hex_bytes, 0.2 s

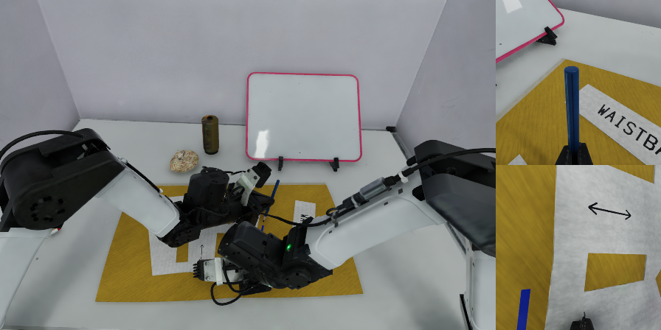R 2 604 383, -36 75 55, -10 -62 78, 0. L 68 546 511, 81 28 51, 53 0 -85, 6. Camera 620, 2 65 76, 100 -4 0

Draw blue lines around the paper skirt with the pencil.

7FE8068047F8808800FFF84A70F8E37F88307EDFFF
